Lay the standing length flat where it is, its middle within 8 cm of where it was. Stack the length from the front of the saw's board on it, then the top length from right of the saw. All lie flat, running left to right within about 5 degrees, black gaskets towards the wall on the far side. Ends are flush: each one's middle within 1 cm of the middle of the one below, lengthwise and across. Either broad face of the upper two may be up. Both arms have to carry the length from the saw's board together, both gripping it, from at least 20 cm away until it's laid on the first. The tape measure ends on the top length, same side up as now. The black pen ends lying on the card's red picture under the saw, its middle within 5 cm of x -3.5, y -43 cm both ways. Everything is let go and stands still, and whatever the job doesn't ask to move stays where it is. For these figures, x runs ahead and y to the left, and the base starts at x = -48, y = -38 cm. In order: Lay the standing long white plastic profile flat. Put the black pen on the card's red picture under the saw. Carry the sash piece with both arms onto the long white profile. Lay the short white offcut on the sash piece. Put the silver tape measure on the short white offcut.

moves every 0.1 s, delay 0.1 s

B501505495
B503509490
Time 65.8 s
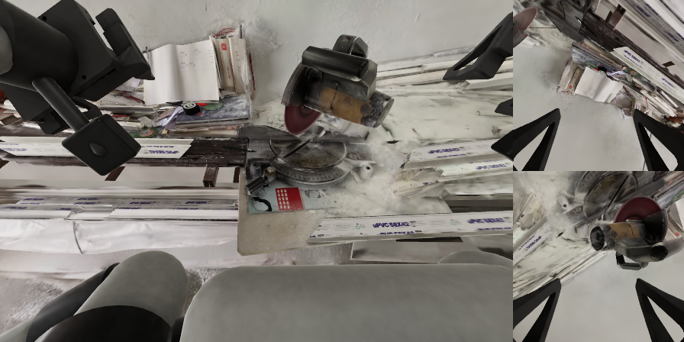C546 R578528319499563578413461530089e617557231 L455527320502563578414541470089e413558234

B505514487
B506517485
B507518485
B507518485
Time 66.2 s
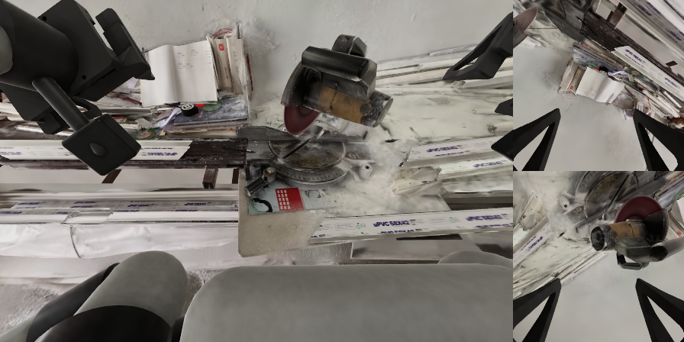C546 R578528319499563578413461530089e617557231 L455527320502563578414541470089e413558234

B508518485
B508518485
B508518485
B507518485
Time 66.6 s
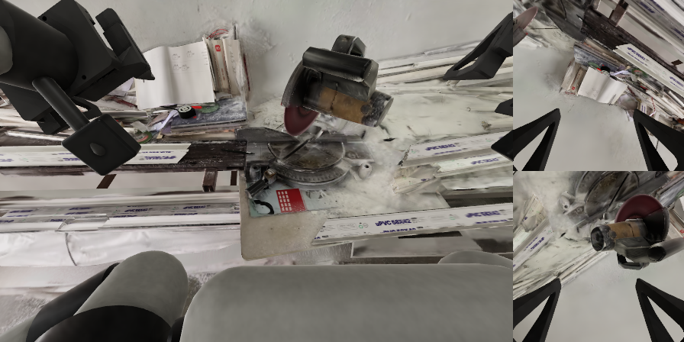C546 R578528319499563578413461530089e617557231 L455527320502563578414541470089e413558234

B507518485
B507518485
B507518485
B507518485
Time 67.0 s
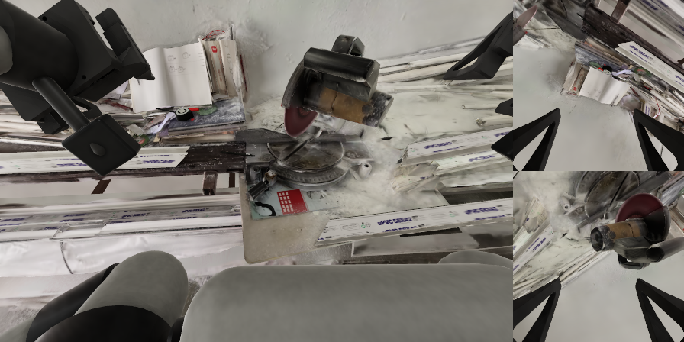C546 R578528319499563578413461530089e617557231 L455527320502563578414541470089e413558234

B507518485
B507518485
B508518485
B508518485
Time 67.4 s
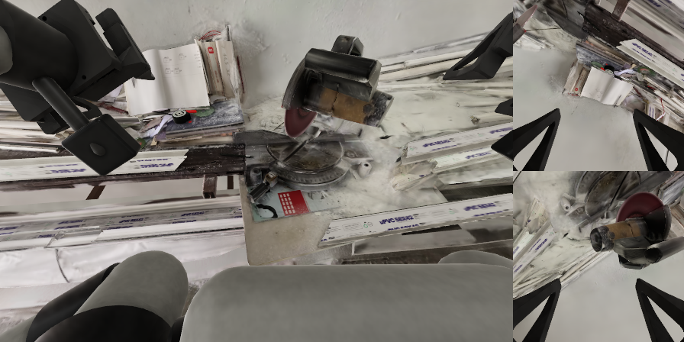C546 R578528319499563578413461530089e617557232 L455527320502563578414541470089e413558234

B508518485
B507518485
B507518485
B507518485
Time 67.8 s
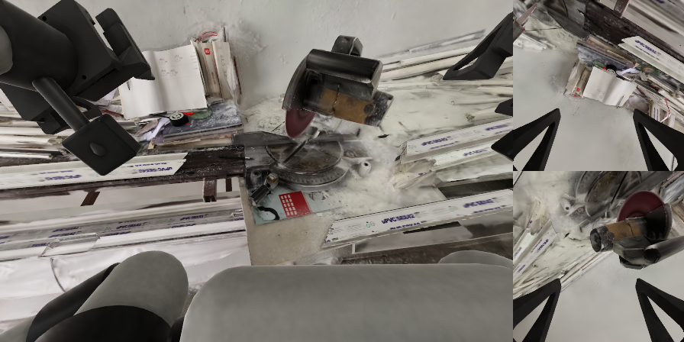C546 R578528319499563578413461530089e617557231 L455527320502563578414541470089e413558234

B507518485
B507518485
B507518485
B507518485
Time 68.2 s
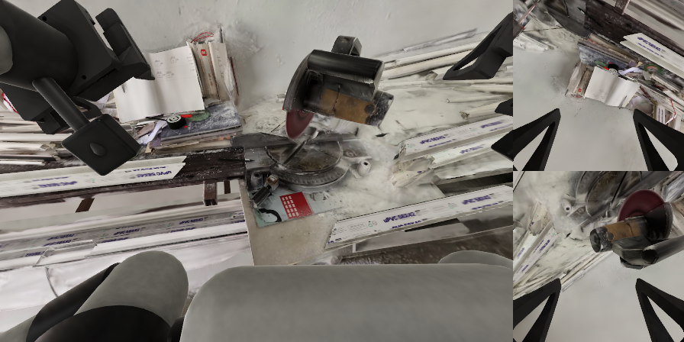C546 R578528319499563578413461530089e617557231 L455527320502563578414541470089e413558234

B507518485
B507518485
B507518486
B507518485
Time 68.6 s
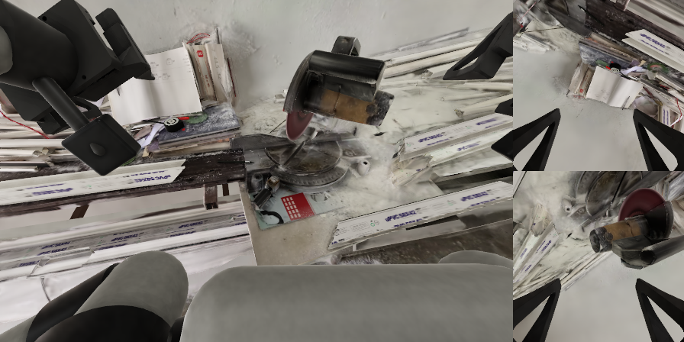C546 R578528319499563578413461530089e617557231 L455527320502563578414541470089e413558234

B507518485
B507518485
B507518485
B507518485
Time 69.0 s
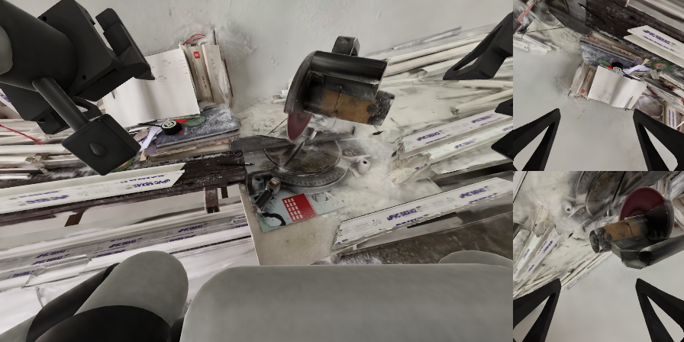C546 R578528319499563578413461530089e617557231 L455527320502563578414541470089e413558234

B507519485
B507519485
B508519485
B508518485
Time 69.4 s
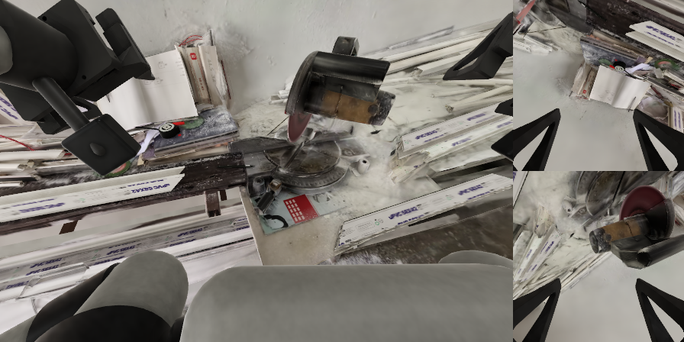C546 R578528319499563578413461530089e617557231 L455527320502563578414541470089e413558234

B508518485
B507518485
B507518485
B507518485
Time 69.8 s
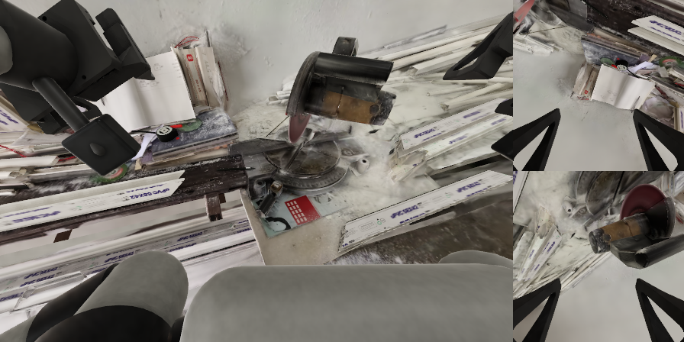C546 R578528319499563578413461530089e618557232 L455527320502563578414541470089e413558234

B505514490
B503509495
B502505498
hold
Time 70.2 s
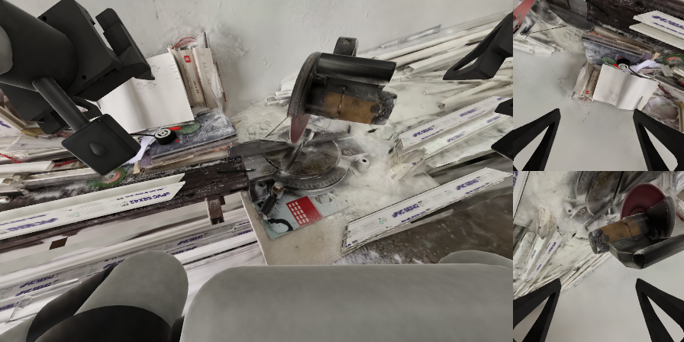C546 R578528319499563578413461530089e617557231 L455527320502563578414541470089e413558234

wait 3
Le500500500
L499499502500500499500e499499502
L498498505499500497500e499499504
L497497508499501496500e498498506
L495494510499501495500e497497508
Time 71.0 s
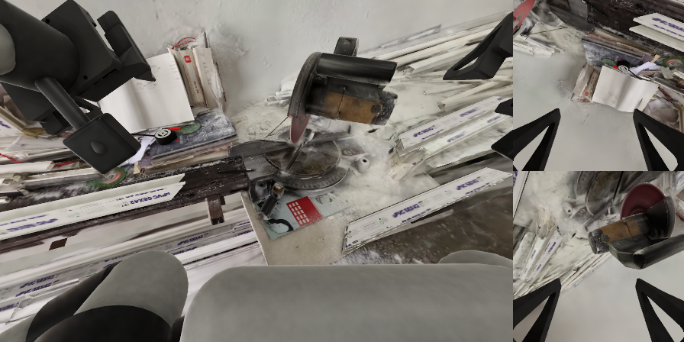C546 R578528319499563578413461530089e617557231 L454527321504564577415542469089e413557235

L494493513499501494500e496496510
L494492515499501492500e496495511
L493492517499500491500e496495513
L492492520498500491500e495493514
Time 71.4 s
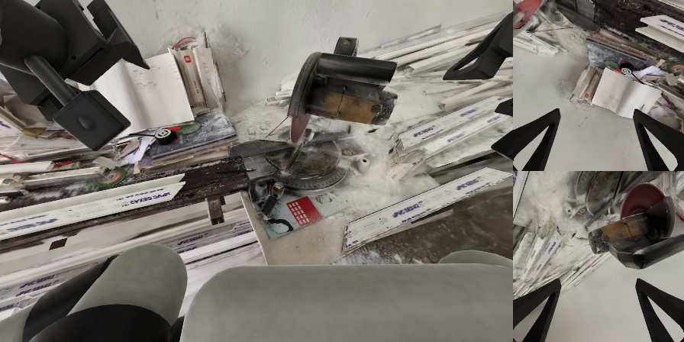C546 R578528319499563578413461530089e617557231 L451526326511566574419549468089e411556239

L491492522497500491500e495491516
L490492524497500490500e495490517
L489494525496499490500e495490517
L488495527496499490500e496489517
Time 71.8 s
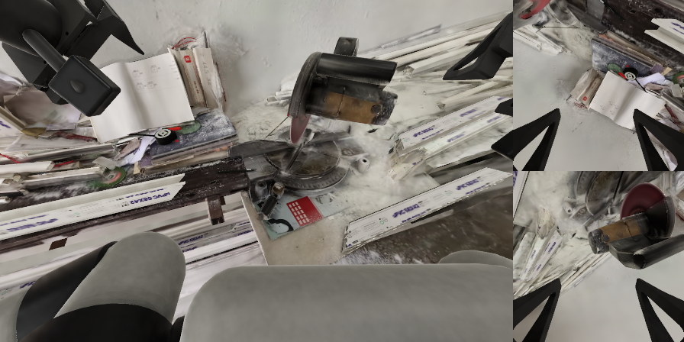C546 R578528319499563578413461530089e617557231 L447525335520568570426558465089e410553245

L488496528495498490500e496487517
L487499529494497490500e496486517
L486501530494497491500e497485517
L485503531493496491500e497484517
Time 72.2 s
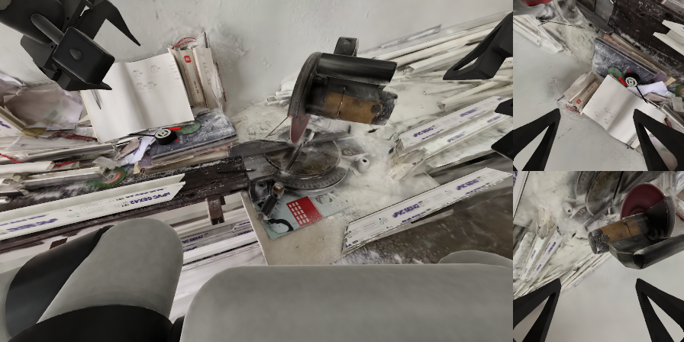C546 R578528319499563578413461530089e617557231 L442526347528572564436564456089e408549251

L484505531493495491500e498483516
L483507529493494492500e498482515
L482511527492493493500e499481514
L480515526491493494500e499480513
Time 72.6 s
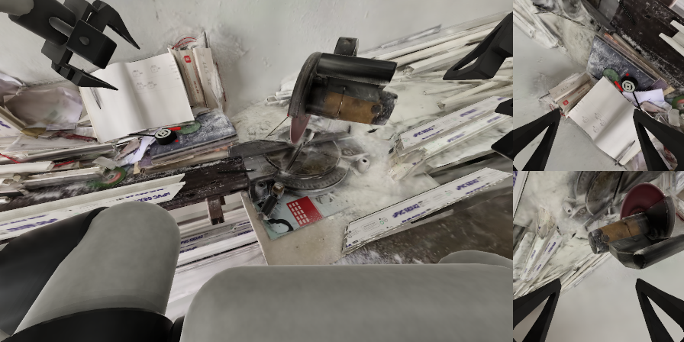C546 R578528319499563578413461530089e617557231 L435532359533576556448564444089e407543257

L478517524490492495500e500479512
L476517520490490496500e501479510
L475517516491490497500e501479507
L472521512491490498500e502479506
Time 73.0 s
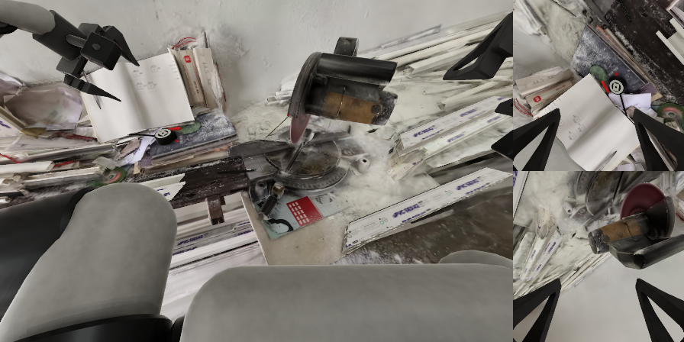C546 R578528319499563578413461530089e617557231 L427542367533582547460557428089e407535262

L469525508490488499500e502480504
L467524503490488500500e502480502
L465523498491488501500e503479501
L463522493491487501500e503480499
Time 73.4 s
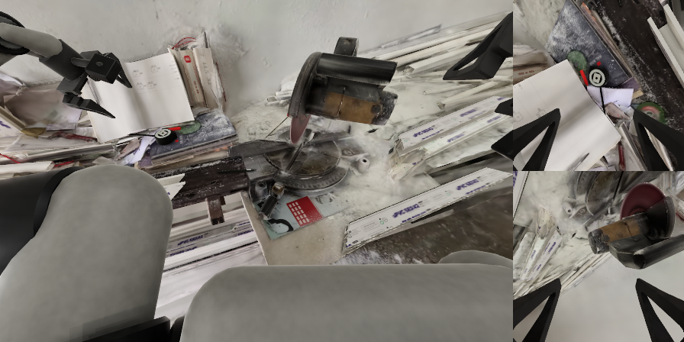C546 R578528319499563578413461530089e617557231 L415556369529589537473544414089e408528263

L461523488491487502500e503481497
L460522483491487503500e504482496
L460521479491487503500e504482495
L460519476491487504500e504483494
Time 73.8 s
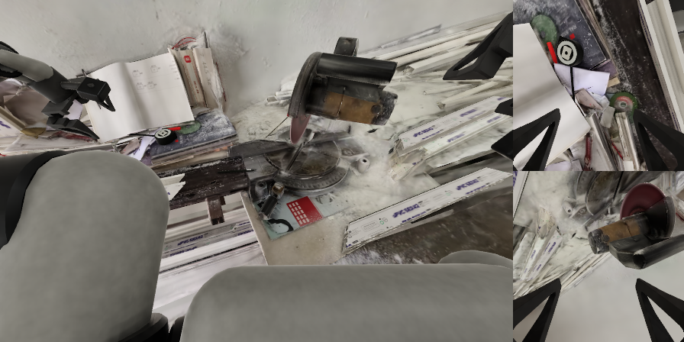C546 R578528319499563578413461530089e617557231 L398570362520595525490527404089e409520262

L461516474493487504500e504485493
L464513472494488504500e504486492
L462513466493488505500e504486491
L464514465492489505500e504488492
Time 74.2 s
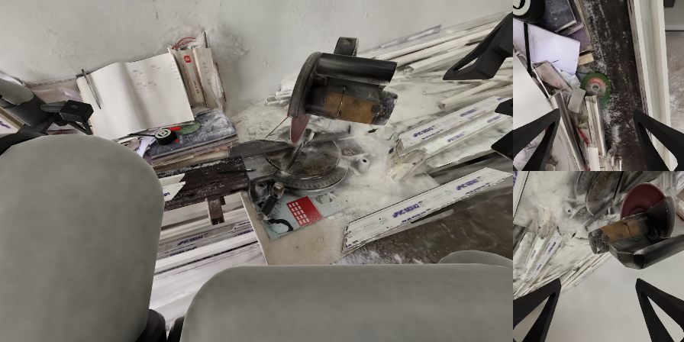C546 R578528319499563578413461530089e617557231 L385577351513598517504516401089e410516260

L467511466493490504500e504490492
L469509467494490504500e504491492
L472507467495491504500e504491491
L476505470496492504500e504492492
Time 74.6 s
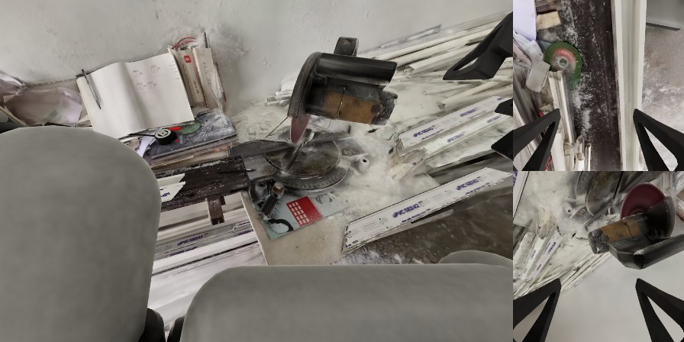C546 R578528319499563578413461530089e617557231 L372584335506600506518505402089e412512256

L478504473497493504500e504493493
L481502477497494504500e503495494
L485500483498496503500e502496496
L490499488499497502500e502497497
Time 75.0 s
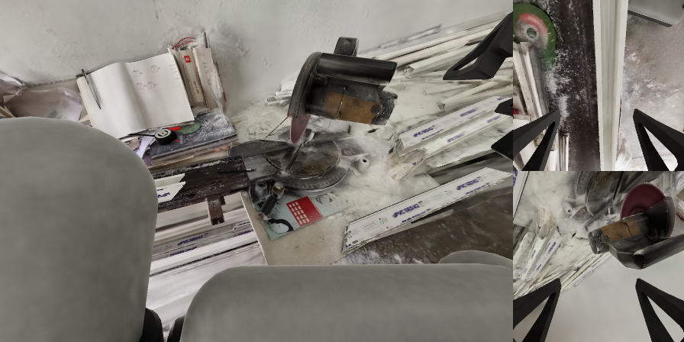C546 R578528319499563578413461530089e617557231 L366587326502600501525500403089e412510254

L493499492e501498498
L496498498e501499499
L497498502
L499500502
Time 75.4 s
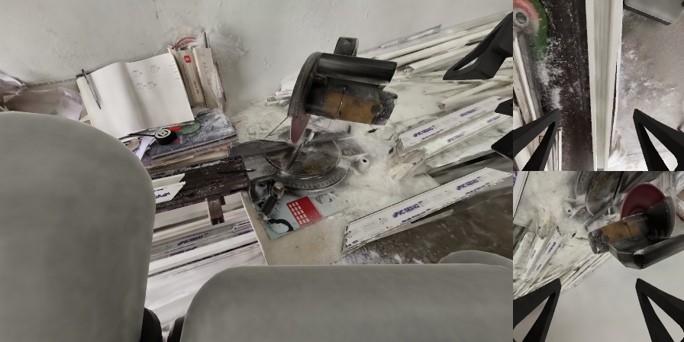C546 R578528319499563578413461530089e617557231 L363586323500600500527500404089e413509253

hold
hold
hold
hold
hold
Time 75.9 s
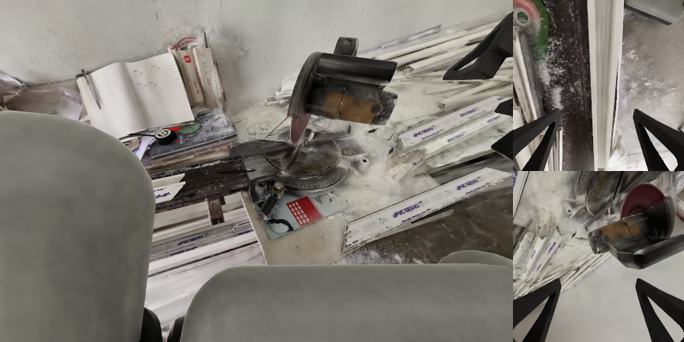C546 R578528319499563578413461530089e617557231 L363586323500600500527500404089e413509253

hold
L501510498500500500481
L501521495500500500481
L501530494499500500491
L501535495
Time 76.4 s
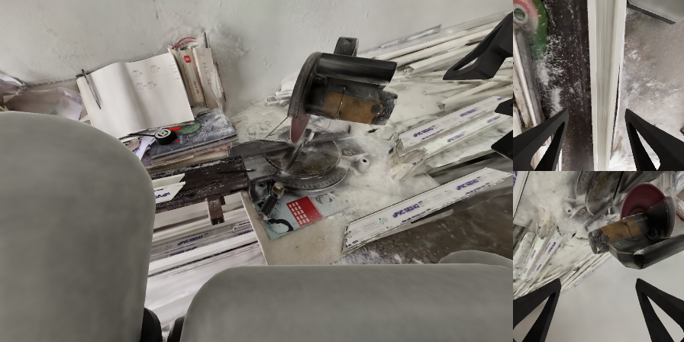C546 R578528319499563578413461530089e617557231 L363590323499600501528502404069e413510254

L502533497
L501528497
L500519499
L500514499
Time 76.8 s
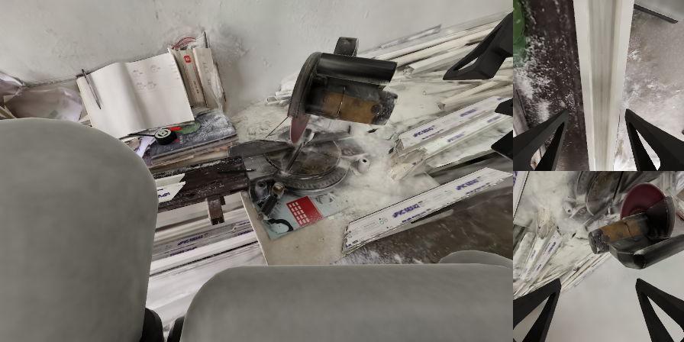C546 R578528319499563578413461530089e617557231 L363602322500600501527501404069e412514256

L500508498
L500504498
hold
hold
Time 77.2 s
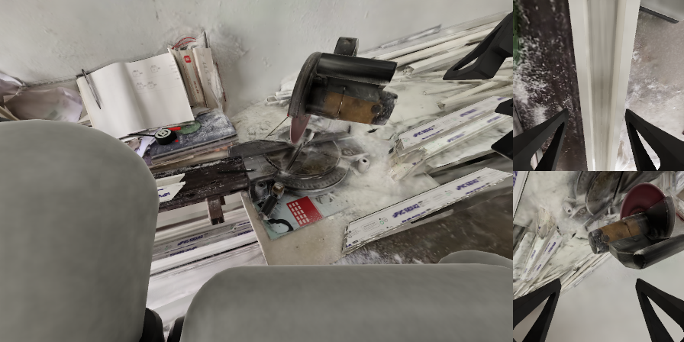C546 R578528319499563578413461530089e617557231 L364604322500600501527501404069e412515257

hold
hold
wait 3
L500500500500500500460
L500500500500500500460
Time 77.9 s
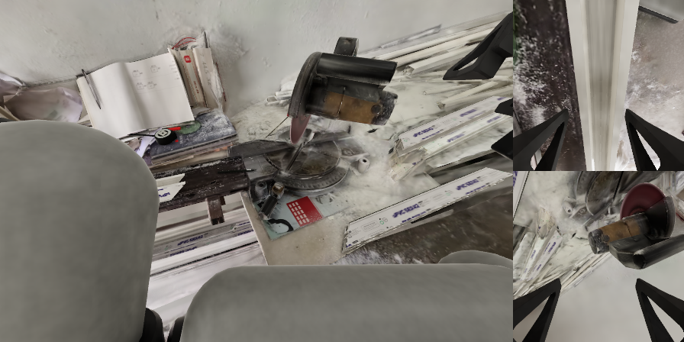C546 R578528319499563578413461530089e617557231 L364604322500600500527500404063e412515257

L499500500500500500460
L500500501500500500460
L500500501500500500460
L500500500500500500460
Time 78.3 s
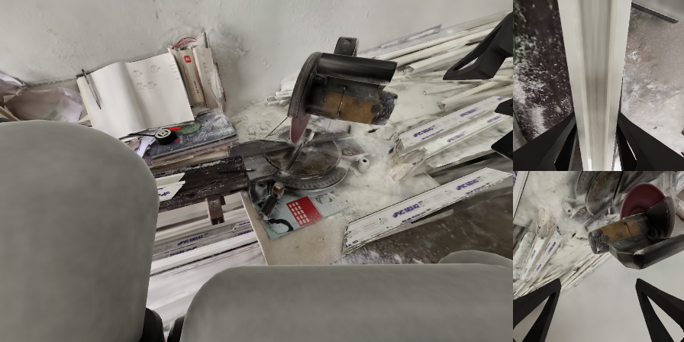C546 R578528319499563578413461530089e617557231 L363604322500600500527500404042e412515257

L500492501505500502490
L500483502510499503490
L502483504515499505490
L502483509518499506490
